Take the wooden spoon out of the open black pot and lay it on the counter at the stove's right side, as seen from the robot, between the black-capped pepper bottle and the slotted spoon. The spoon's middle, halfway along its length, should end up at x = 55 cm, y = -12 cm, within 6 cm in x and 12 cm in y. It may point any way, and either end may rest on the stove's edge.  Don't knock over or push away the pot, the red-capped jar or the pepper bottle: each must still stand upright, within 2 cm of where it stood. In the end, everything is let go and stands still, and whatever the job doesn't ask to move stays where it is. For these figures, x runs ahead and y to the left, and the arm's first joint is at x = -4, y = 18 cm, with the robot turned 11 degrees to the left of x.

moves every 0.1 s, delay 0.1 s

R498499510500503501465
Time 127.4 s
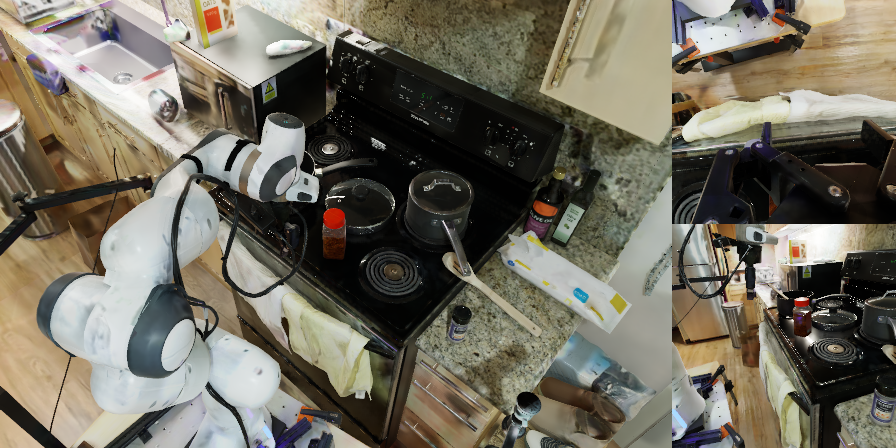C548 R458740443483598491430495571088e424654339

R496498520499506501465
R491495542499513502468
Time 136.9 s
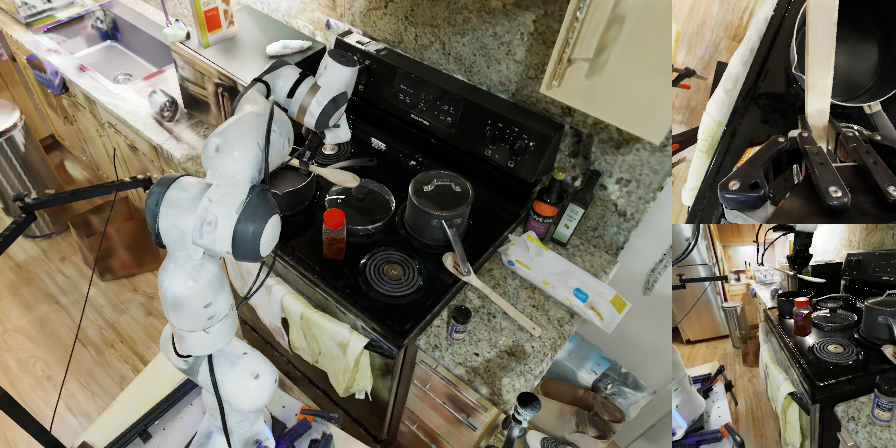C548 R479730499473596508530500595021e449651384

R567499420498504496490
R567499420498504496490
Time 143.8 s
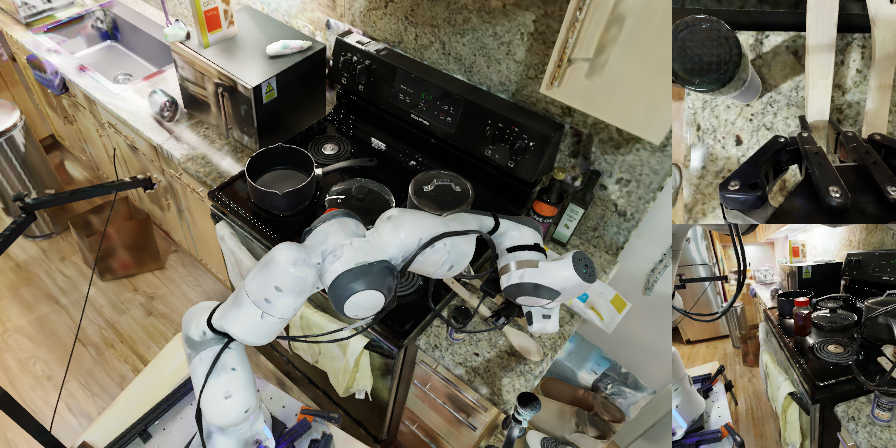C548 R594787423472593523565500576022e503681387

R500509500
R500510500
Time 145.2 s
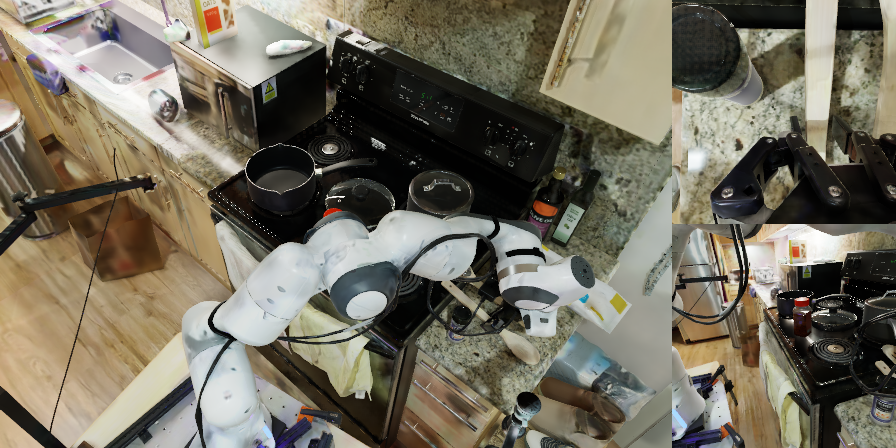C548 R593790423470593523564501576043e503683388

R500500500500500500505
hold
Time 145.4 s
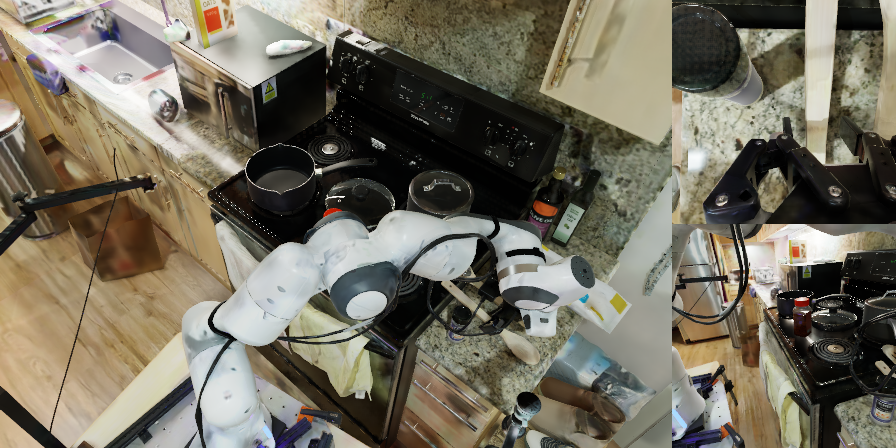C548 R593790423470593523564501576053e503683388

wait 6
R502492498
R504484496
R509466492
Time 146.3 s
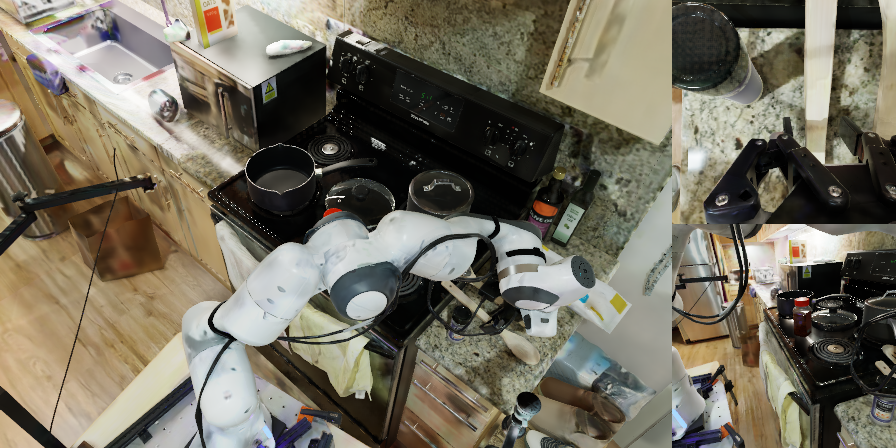C548 R594790423471593523565501576053e503683387

R511451488
R513440485
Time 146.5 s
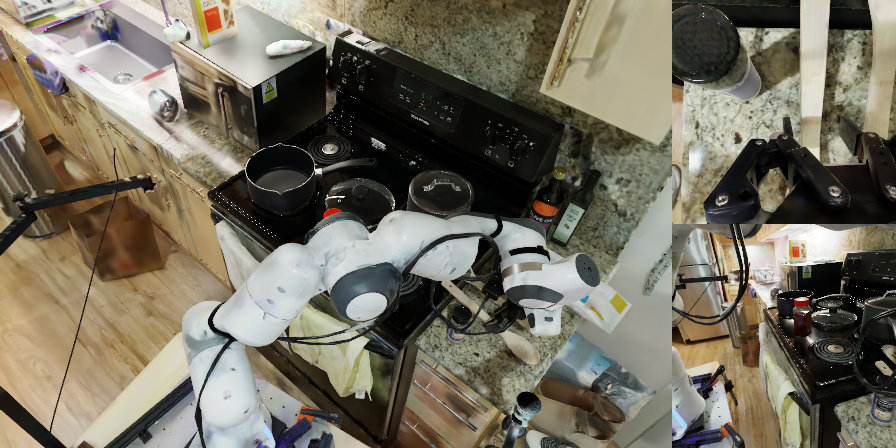C548 R596784422471592525564500577053e504682386

R513435483
R510446484497501501500
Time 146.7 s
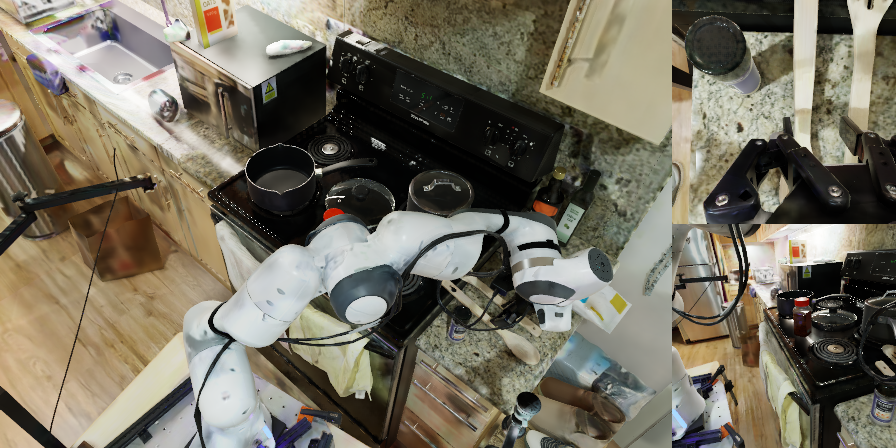C548 R598777421471592526564499577053e504682385

R507459486496501501500
R502478490496501501500
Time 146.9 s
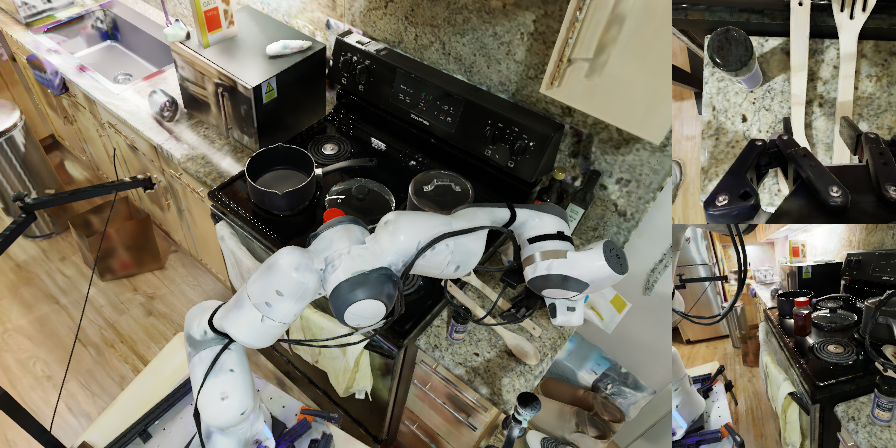C548 R601769419471592526564498577053e504681383

R499491493496500501500
R497498495496500502500
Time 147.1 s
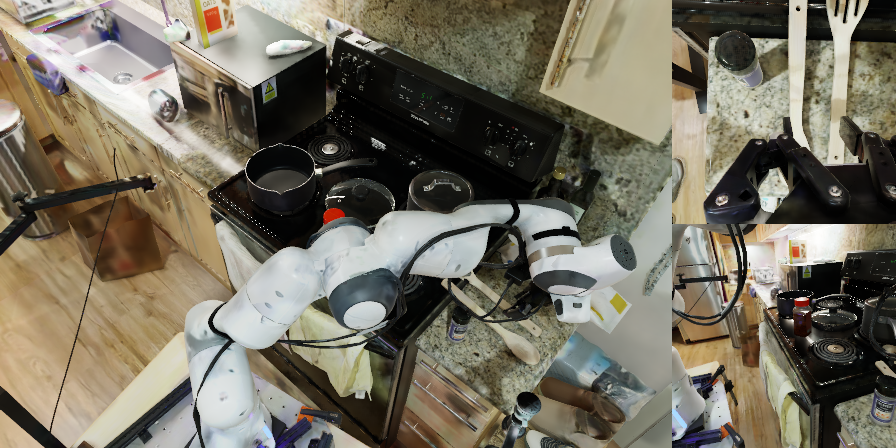C548 R602765419471592527564498577053e504681383

R497500495496500502500
R498500495496501501500
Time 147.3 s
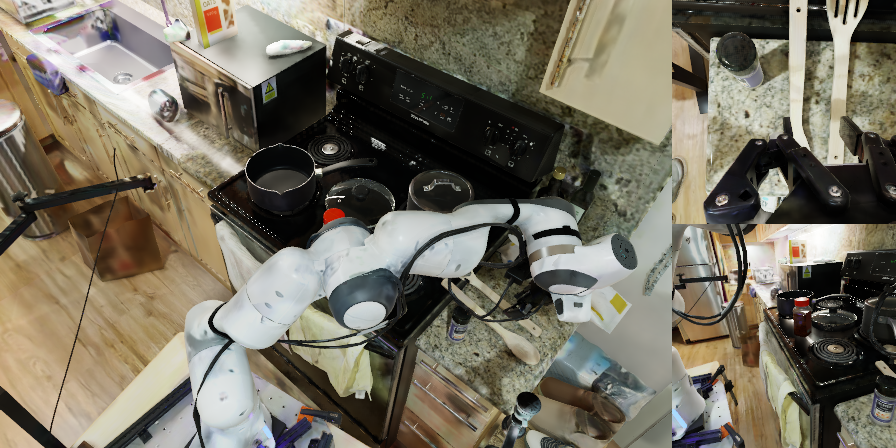C548 R601764419471592527564498577053e504681383

R498501495496501501500
R499501496496501501500
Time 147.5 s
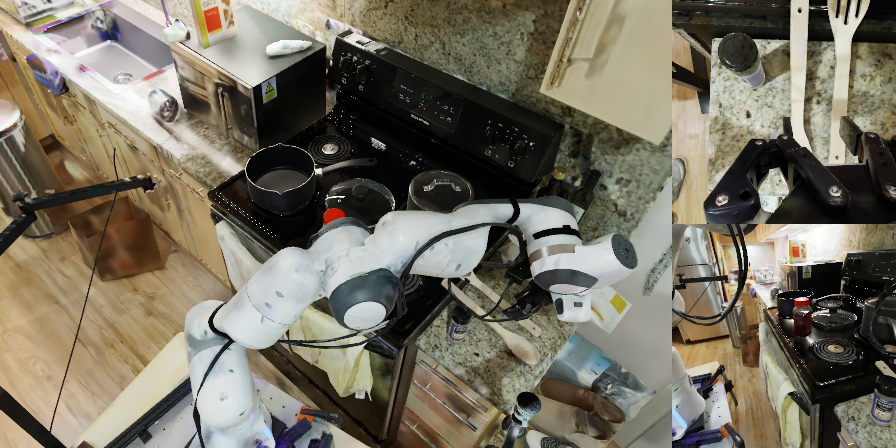C548 R601764418471592526564499577053e504682383

R499500497
hold
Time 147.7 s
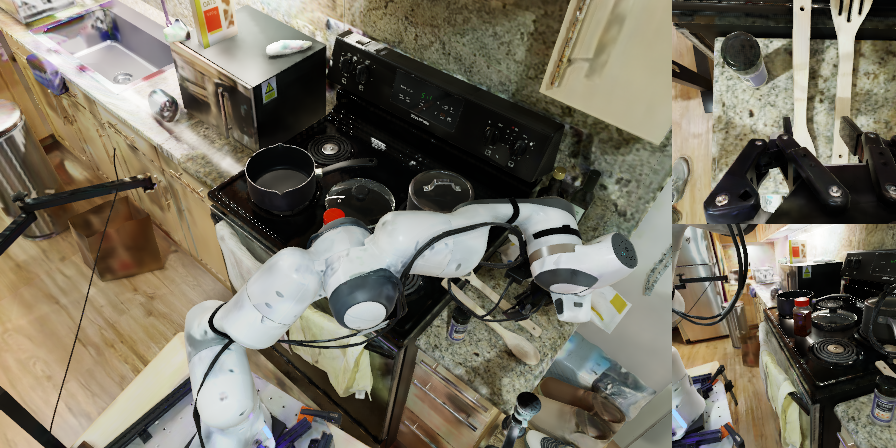C548 R601764417470592524565501576053e504682383

hold
hold
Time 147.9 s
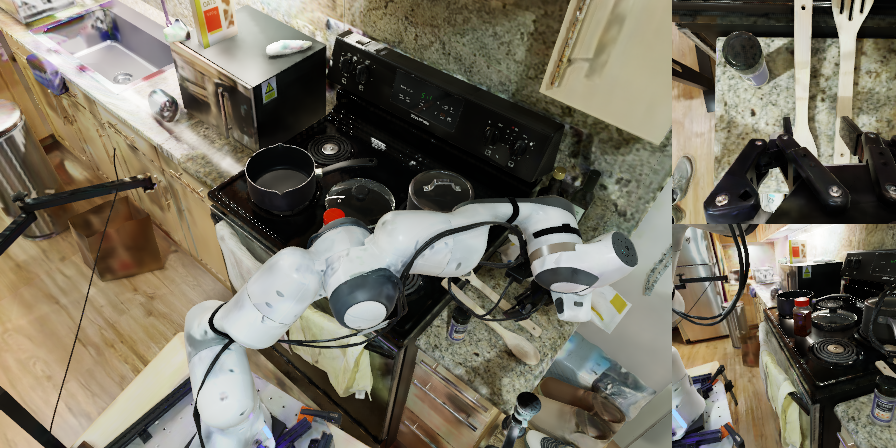C548 R601764417470593523565502576053e504682383

hold
hold
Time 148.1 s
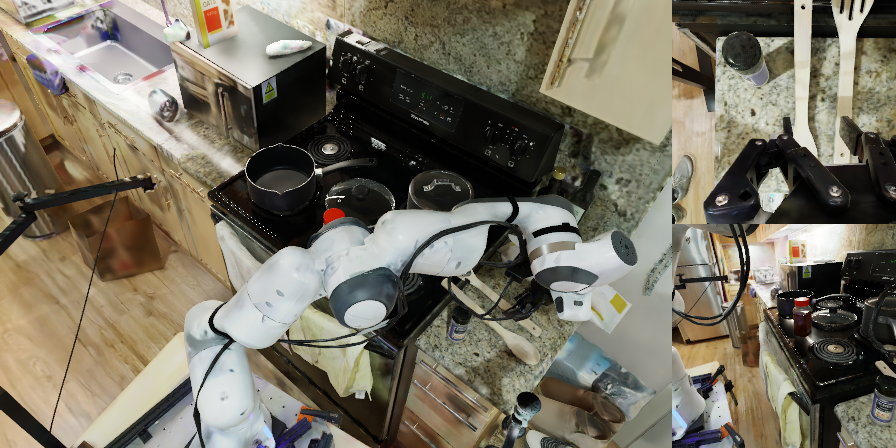C548 R601764417470593523565502576053e504682383

hold
hold
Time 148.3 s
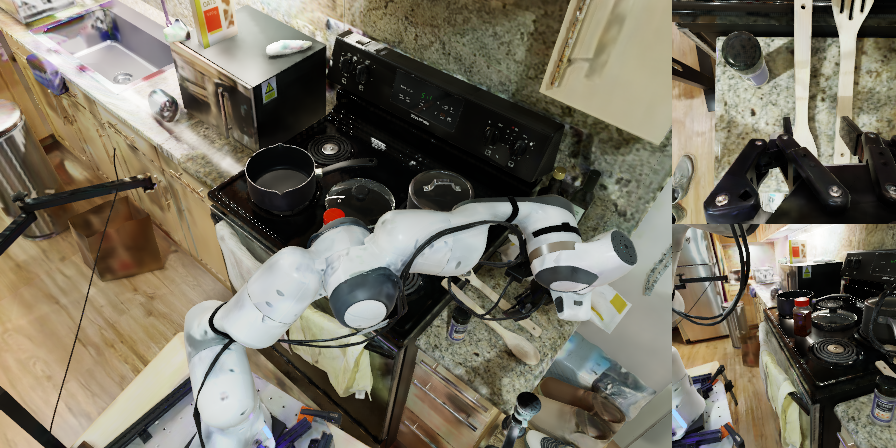C548 R601764417470593523565502576053e504682383

hold
hold
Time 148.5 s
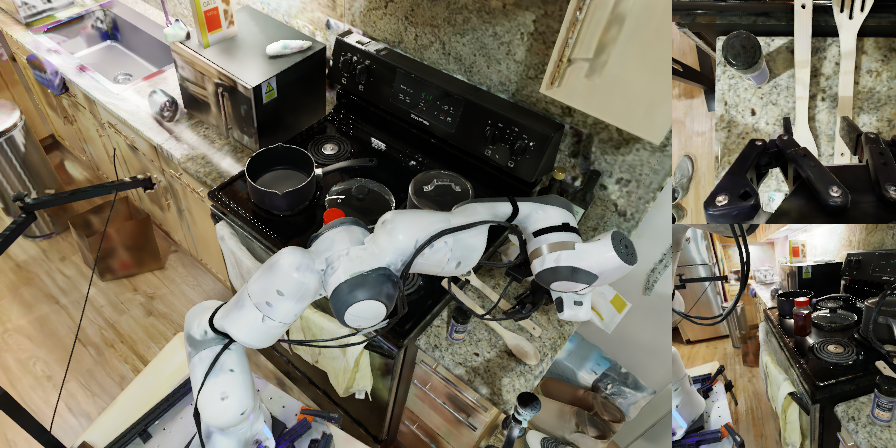C548 R601765417470593523565502576053e504682383

hold
hold
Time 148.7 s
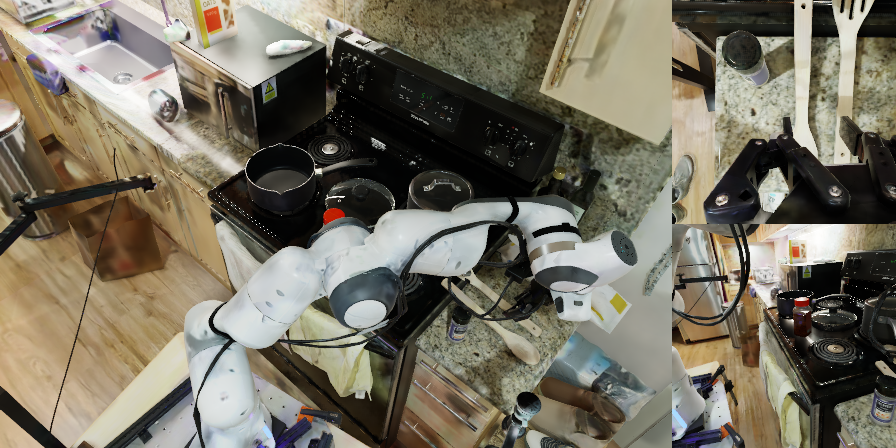C548 R601765417470593523565502576053e504682383

hold
hold
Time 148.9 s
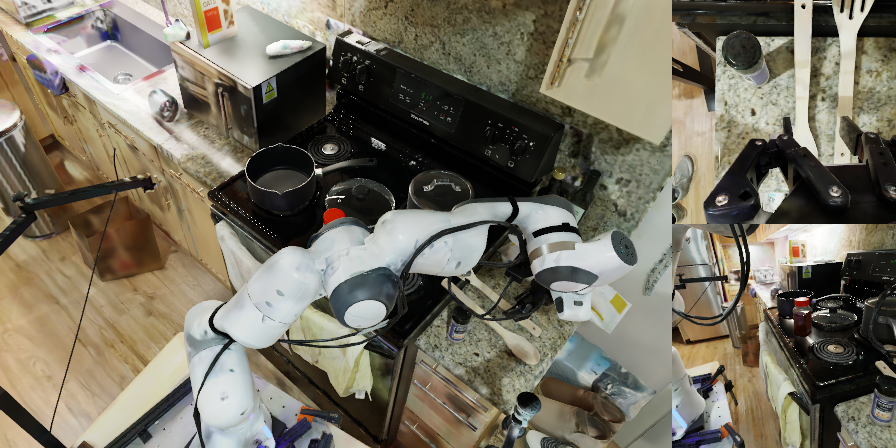C548 R601765417470593523565502576053e504682383

hold
hold
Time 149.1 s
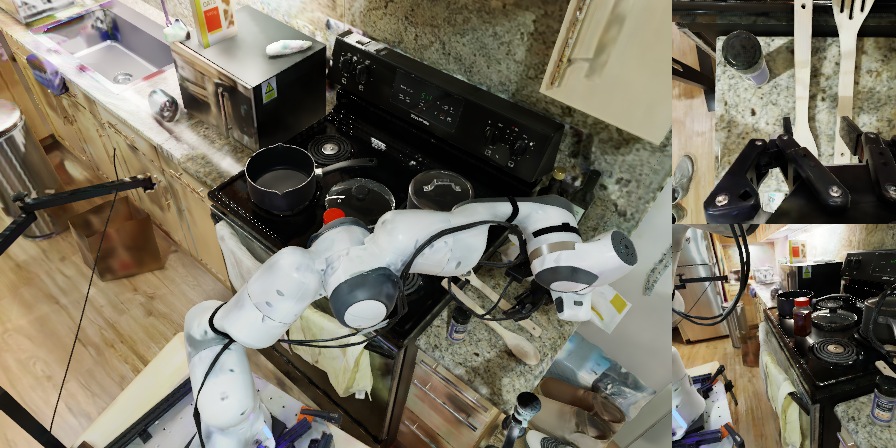C548 R601765417470593523565502576053e504682383

hold
hold
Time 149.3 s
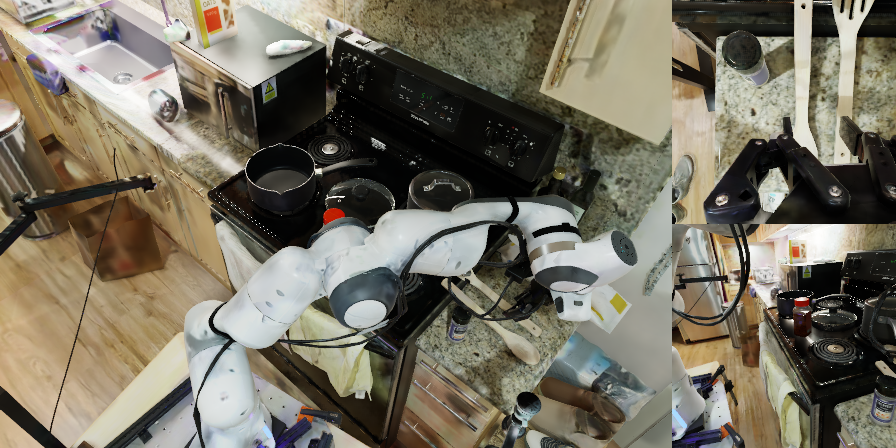C548 R601765417470593523565502576053e504682383

done
